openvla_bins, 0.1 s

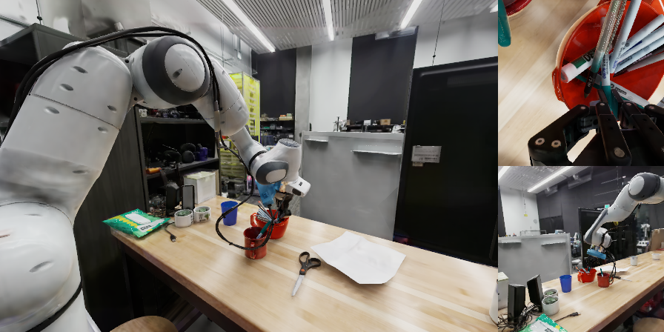R 133 212 824, 0 85 53, -17 -52 84, 12. Camera 447, -1 -98 -19

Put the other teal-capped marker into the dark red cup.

128 122 127 128 128 128 0
